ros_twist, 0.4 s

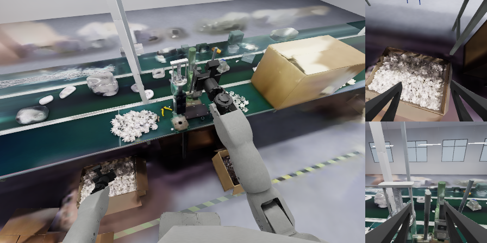R 709 -17 511, 94 34 7, 34 -94 -1, 53. L 404 590 -92, 66 35 -66, 47 -88 0, 79. Base. Camera 161 61 895, 57 0 -83, 0 -100 0

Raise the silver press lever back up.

right_twist: {linear: {x: -0.018, y: -0.002, z: 0.026}, angular: {x: 0.00, y: -0.02, z: 0.01}}
right_gripper: {position: 0.055}
left_twist: {linear: {x: -0.025, y: -0.001, z: 0.027}, angular: {x: 0.01, y: 0.00, z: -0.02}}
left_gripper: {position: 0.080}
cmd_vel: {linear: {x: 0.000, y: 0.000}, angular: {z: 0.000}}
